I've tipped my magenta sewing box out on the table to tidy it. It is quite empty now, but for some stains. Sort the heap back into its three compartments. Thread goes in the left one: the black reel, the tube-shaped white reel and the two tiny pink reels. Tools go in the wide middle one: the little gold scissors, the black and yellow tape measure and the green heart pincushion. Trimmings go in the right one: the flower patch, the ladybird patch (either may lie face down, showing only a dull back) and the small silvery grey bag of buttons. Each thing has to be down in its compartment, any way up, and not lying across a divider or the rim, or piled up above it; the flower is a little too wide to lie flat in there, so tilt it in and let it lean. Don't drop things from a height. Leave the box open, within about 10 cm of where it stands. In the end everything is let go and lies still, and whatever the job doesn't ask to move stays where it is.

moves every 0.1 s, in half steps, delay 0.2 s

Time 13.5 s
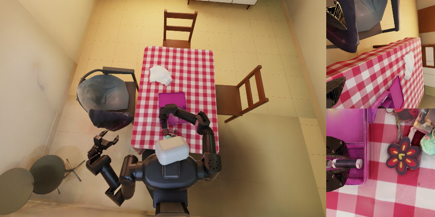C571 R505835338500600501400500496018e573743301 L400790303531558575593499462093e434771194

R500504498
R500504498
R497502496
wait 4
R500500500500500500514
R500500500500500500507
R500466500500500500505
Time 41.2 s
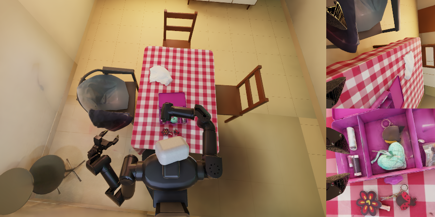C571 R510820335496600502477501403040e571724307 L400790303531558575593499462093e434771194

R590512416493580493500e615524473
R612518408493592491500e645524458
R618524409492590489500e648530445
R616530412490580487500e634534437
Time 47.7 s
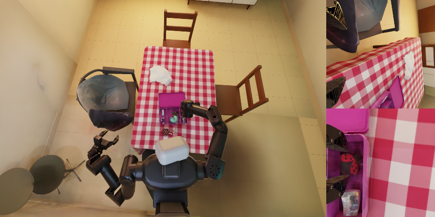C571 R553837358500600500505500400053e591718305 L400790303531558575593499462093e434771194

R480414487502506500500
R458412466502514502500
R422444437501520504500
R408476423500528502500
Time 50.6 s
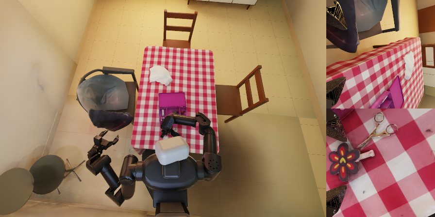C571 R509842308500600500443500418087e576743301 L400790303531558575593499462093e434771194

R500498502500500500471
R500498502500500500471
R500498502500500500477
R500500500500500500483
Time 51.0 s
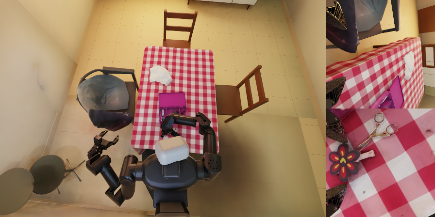C571 R509842308500600500443500418076e576743301 L400790303531558575593499462093e434771194

R500482500500500500483
R500466500500500500483
R499436508
R500416514
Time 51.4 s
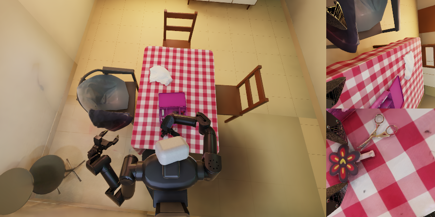C571 R510839308500600500443500418076e576741301 L400790303531558575593499462093e434771194

R497422523
R499440522e505474509
R500468512e505490503
R499490504
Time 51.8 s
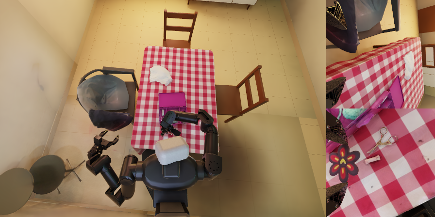C571 R510824311500600500443500418076e578735304 L400790303531558575593499462093e434771194

hold
hold
R522488523506490511490
R543476546511478523490
R565464571516468536490
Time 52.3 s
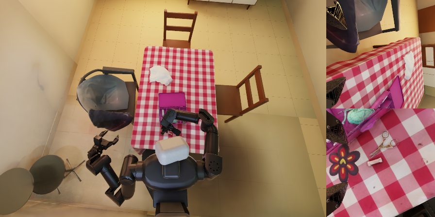C571 R511823313497600501446499416076e583735302 L400790303531558575593499462093e434771194

R572458578519462546490
R589460592520460554490e693436410
R605460606521454562490e700416389
R597462580519454548490e659426401
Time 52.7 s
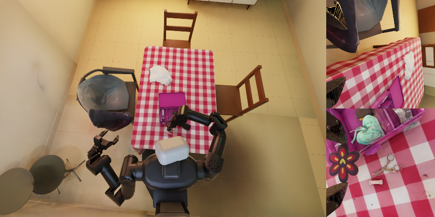C571 R519819325473596508460496408076e602735295 L400790303531558575593499462093e434771194

R607466567518446550490e636448393
R592478537512454537490e594470415
R600498535509460535490e559496435
R571512530504480524490
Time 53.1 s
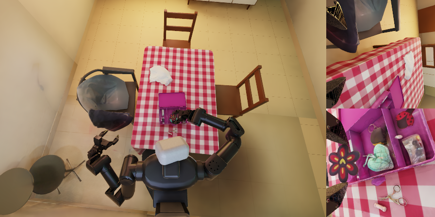C571 R531813340443582507484498401076e621728283 L400790303531558575593499462093e434771194

R563518543502486526490
R539508533501488522490
R558518548501490522490
R531504534502486524490
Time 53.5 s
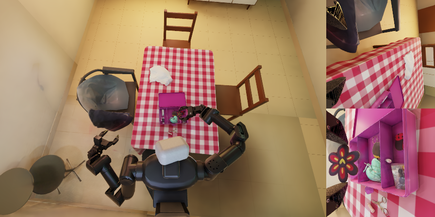C571 R544814348428569501498499400076e624731278 L400790303531558575593499462093e434771194

R547534542499500506490
R543544542
R527558530
R510570511
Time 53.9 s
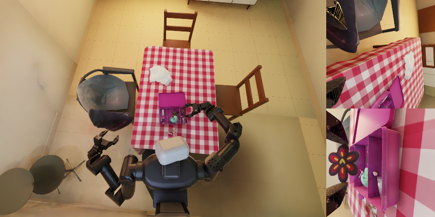C571 R551818355421561496505500400076e617738282 L400790303531558575593499462093e434771194

R499562496
R499548496
R500524500
R500508500
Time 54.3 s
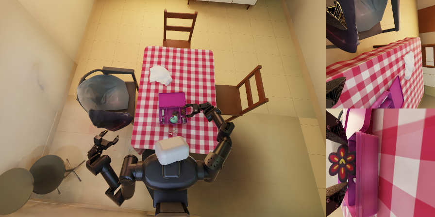C571 R552829357421561497504500400076e608745286 L400790303531558575593499462093e434771194

R500500500
hold
hold
R498500500500498502514
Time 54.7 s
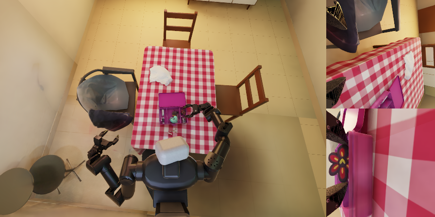C571 R553830357421562497504500400076e606747286 L400790303531558575593499462093e434771194

R498500500500498502506
R504470489500500490500
R513436476503500477500
R489440455506494461500
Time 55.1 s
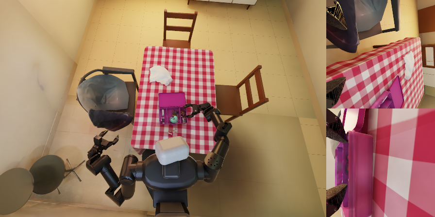C571 R553830356423563497503499400083e609743285 L400790303531558575593499462093e434771194

R472468460505492467500
R449482445505488463500
R476494463503496469500
R450484453503490465500
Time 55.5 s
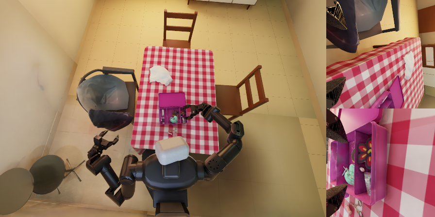C571 R552824348445583498504500400082e621730282 L400790303531558575593499462093e434771194

R479500469501496467500
R442488452505488465500
R475500469503498469500
R430494436503488467500
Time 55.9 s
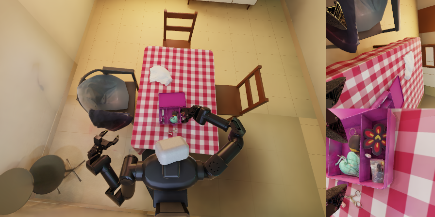C571 R547823340468595499505501400082e617726287 L400790303531558575593499462093e434771194

R435508417504494447500
R390508385501484464500
R393516391501486480500
R419522407497492492500
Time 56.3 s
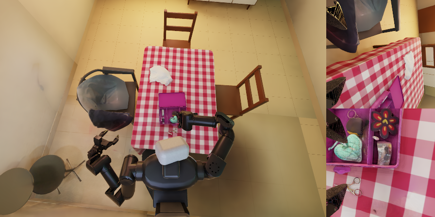C571 R533823325496600501512502401082e601728298 L400790303531558575593499462093e434771194

R428520422494494501500
R464512461
R483500494
R495498507
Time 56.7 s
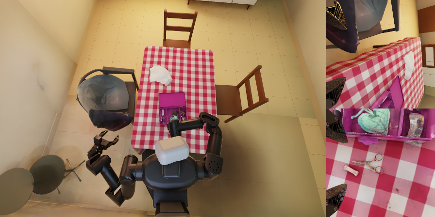C571 R521827309500600500516500401082e586735302 L400790303531558575593499462093e434771194

R496500501
R496500501
R494500501
R494500499
hold
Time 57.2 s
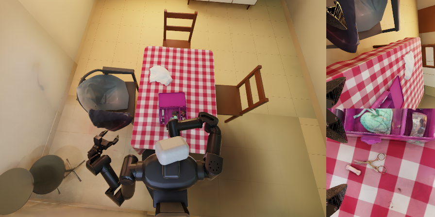C571 R521827310500600500516500401082e585735302 L400790303531558575593499462093e434771194

hold
hold
R507506503502500502460
R515512504502500502460
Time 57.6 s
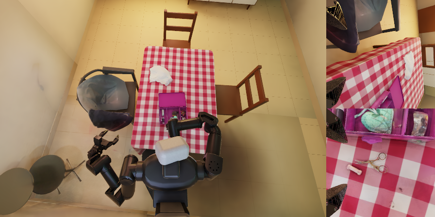C571 R520827310500600500515500401082e585735302 L400790303531558575593499462093e434771194

R525516502500500498460
R524518500498500498464e511476506
R523526505500500500477e511474506
R530532510502502498487
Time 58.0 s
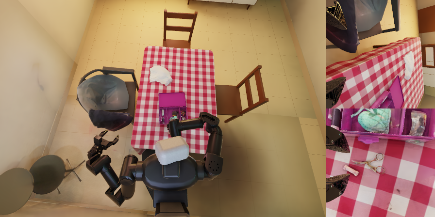C571 R522830310498600499516500401034e587734302 L400790303531558575593499462093e434771194

R523540503
R512544502
R507538495e488496504
R505528493e487490508
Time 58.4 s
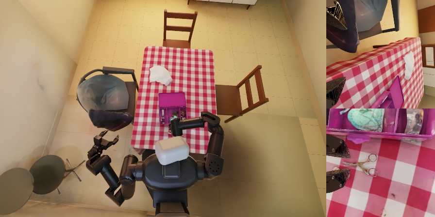C571 R525837312499600501515501401021e588732303 L400790303531558575593499462093e434771194

R507512503
R506504501
R506504499
R506504499
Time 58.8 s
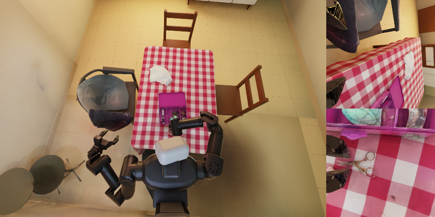C571 R525840311499600500515500401021e587731303 L400790303531558575593499462093e434771194

R506504499
R504504499
R504504499
R504504499
R504504499
R506504499
R506504499
R504504499
R504504499
R504506499500500498479
R504508499500500498479
R506508497500500498487
R505506495500500500493
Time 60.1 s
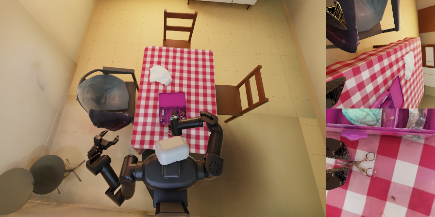C571 R525840312499600501515501401008e587731303 L400790303531558575593499462093e434771194

R505472495500500498493e500468510
R508440497497500496493e500446514
R499412520
R494404529
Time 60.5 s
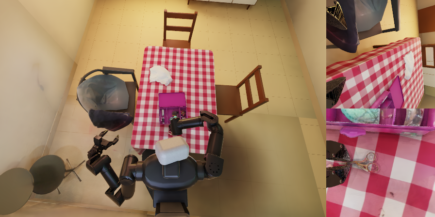C571 R527835311501600499515499401008e587727304 L400790303531558575593499462093e434771194

R495440523
R496478511e501472504
Re498484502
hold
